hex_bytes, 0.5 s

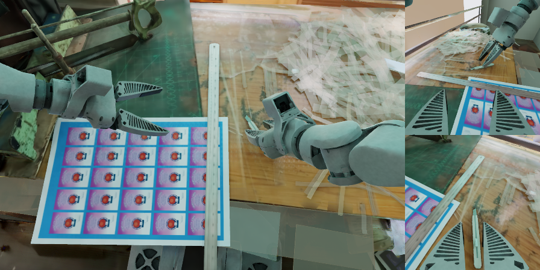R 109 750 328, -26 84 48, 89 1 46, 43. L -129 666 343, 79 59 15, 19 0 -98, 103. Camera 802, -4 92 39, 100 4 0

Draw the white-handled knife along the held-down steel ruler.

7E782E82382282F7CAA178027FF7FF80080080124B
